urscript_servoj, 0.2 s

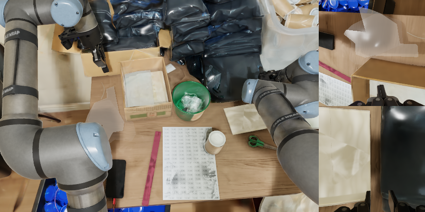R joints -116 -103 -114 -39 95 -110, 467 -614 113, 26 -2 -97, 96 -9 26, 30. L joints -98 -141 -27 -124 80 -91, 677 -7 232, -39 -12 -91, 92 -13 -38, 0. Camera 75 -41 996, 46 -13 -88, -28 -96 0
servoj([-2.0166, -1.8019, -1.9947, -0.6724, 1.6613, -1.9226]) # right
rq_move(168) # right
servoj([-1.7123, -2.4691, -0.4701, -2.1588, 1.3934, -1.5804]) # left
rq_move(255) # left

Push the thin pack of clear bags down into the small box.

servoj([-1.9894, -1.6659, -1.9317, -0.8653, 1.6547, -1.8958]) # right
rq_move(169) # right
